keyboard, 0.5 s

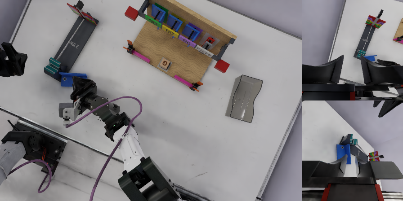R -271 781 87, -88 17 45, 22 -70 68, 28. L -414 663 162, 11 64 76, 99 0 -14, 60. Camera 865, 0 100 3, 100 0 0

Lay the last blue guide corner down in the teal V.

R> d9 r7 w14 k17 q7 j5
